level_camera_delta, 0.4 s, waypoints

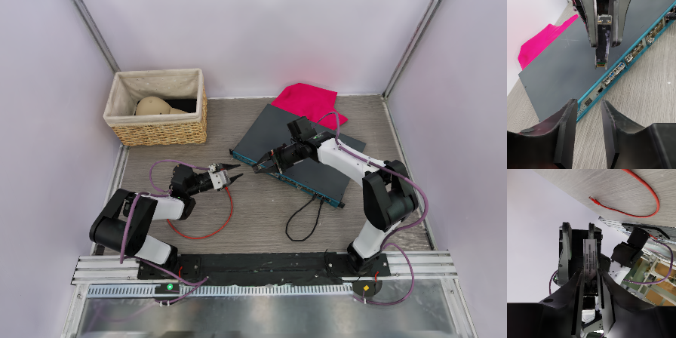R -5 786 456, -78 63 1, 37 48 -80, 13. L -71 814 462, 93 3 38, 33 44 -83, 25. Camera 951, -2 87 50, 100 3 0

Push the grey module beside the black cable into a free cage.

R530540480538497441487 L500526488455502487501
